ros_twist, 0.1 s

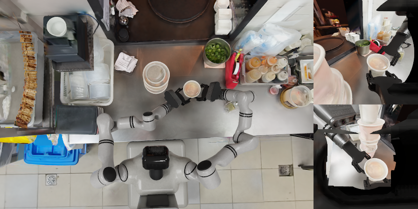R 399 -258 128, 20 55 -81, 94 -35 0, 62. L 390 -182 124, 45 -64 -62, -81 -58 2, 62. Camera 201 -3 1537, 10 -1 -100, -4 -100 1

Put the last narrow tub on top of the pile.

right_twist: {linear: {x: 0.026, y: 0.028, z: 0.230}, angular: {x: -0.01, y: 0.01, z: -0.11}}
right_gripper: {position: 0.062}
left_twist: {linear: {x: 0.029, y: 0.026, z: 0.231}, angular: {x: -0.02, y: -0.04, z: -0.08}}
left_gripper: {position: 0.062}
